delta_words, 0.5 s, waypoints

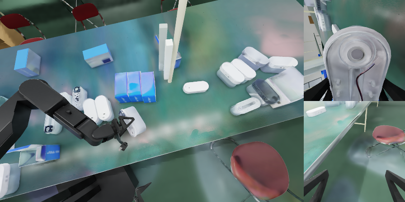R -18 706 -231, 75 38 53, 56 4 -82, 99. L -141 614 104, 69 57 45, -48 82 -31, 63. Camera 772, -5 94 34, 100 5 0

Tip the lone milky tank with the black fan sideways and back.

R right 0 L left 6 up 24 near 4 tipaway 11 tipright 18 close 7
